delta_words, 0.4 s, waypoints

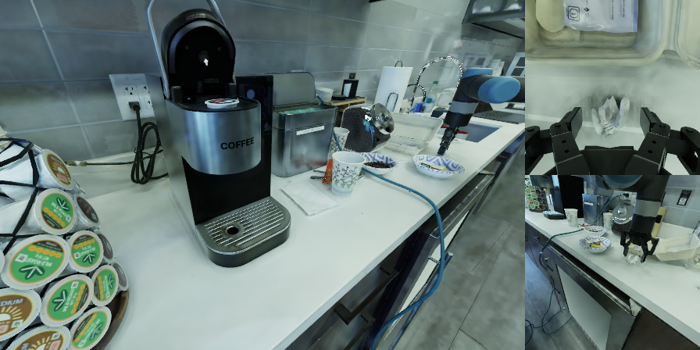R 754 323 818, 0 100 1, 73 -1 69, 65. Camera 353, 0 48 88, 100 0 0

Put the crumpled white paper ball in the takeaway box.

R left 2 down 2 near 1 tipnear 1 close 64
